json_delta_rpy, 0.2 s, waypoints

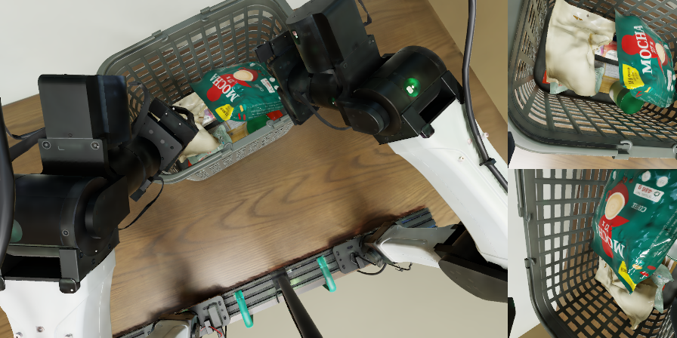R 381 -104 348, 63 21 -75, -71 -25 -66, 93. L 333 103 358, 45 -20 -87, 33 -86 38, 105. Camera 157 25 776, 19 -9 -98, -36 -93 1

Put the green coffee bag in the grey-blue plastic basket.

{"done": true}
